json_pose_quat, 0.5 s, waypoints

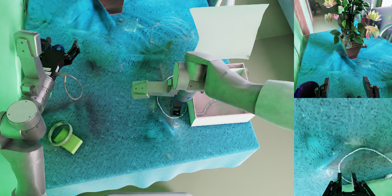R 456 -83 58, 5 9 -100, 100 -7 4, 20. L 573 240 258, 96 -12 -26, -13 -99 -2, 70. Camera 155 -1 860, 39 0 -92, 0 -100 0
{"right": {"position": [0.456, -0.083, 0.058], "rotation": [0.016, -0.730, -0.682, -0.046], "gripper": 0.020}, "left": {"position": [0.573, 0.240, 0.258], "rotation": [0.032, 0.791, -0.058, 0.608], "gripper": 0.070}}

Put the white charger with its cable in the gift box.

{"right": {"position": [0.523, -0.079, 0.102], "rotation": [-0.023, -0.617, -0.781, -0.096], "gripper": 0.026}}
